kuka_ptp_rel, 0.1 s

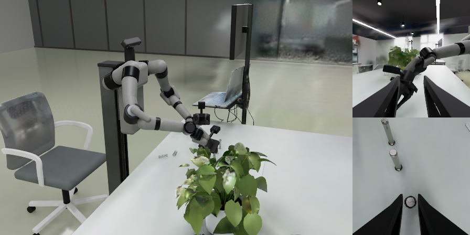R joints -29 39 -39 -91 15 21 -47, 520 -91 53, 22 67 -71, 95 -32 0, 21. L joints -3 45 -38 -98 53 -44 -54, 412 40 184, 26 -86 43, -96 -29 0, 34. Camera 851 -1664 828, -31 89 -34, 94 33 0

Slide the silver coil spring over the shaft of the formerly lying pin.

R: PTP_REL {A1 -0.04, A2 0.32, A3 0.14, A4 -0.28, A5 0.39, A6 0.05, A7 -0.15}
R: GRIP(34.4)
L: GRIP(33.6)
